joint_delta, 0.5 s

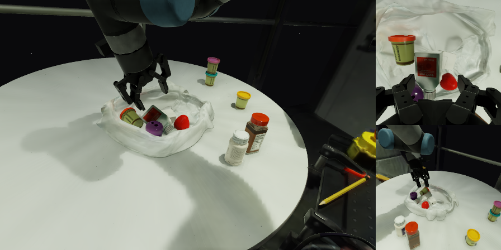R joints -176 -53 88 -119 -113 18, 644 80 107, -8 -40 -91, -20 -89 41, 68. Camera 299 457 383, 42 -70 -57, -80 -58 12

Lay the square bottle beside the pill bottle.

R514509504489498516501
